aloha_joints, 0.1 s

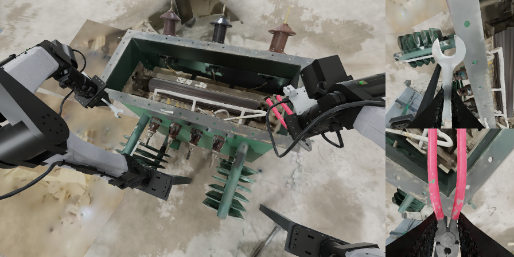R joints 30 100 73 -58 0 -7, 287 -127 931, 7 3 -100, 59 -81 1, 30. L joints 46 99 70 -61 0 -23, 208 511 923, -1 0 -100, 93 -37 -1, 12. Camera 79 27 1461, 22 24 -94, 33 -93 -16
[0.807, 1.727, 1.219, -1.062, -0.008, -0.396, 0.13, 0.520, 1.749, 1.276, -1.018, 0.002, -0.121, 0.32]

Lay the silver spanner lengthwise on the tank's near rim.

[0.699, 1.763, 1.259, -0.978, -0.033, -0.816, 0.00, 0.437, 1.856, 1.351, -0.776, 0.112, 0.228, 0.07]
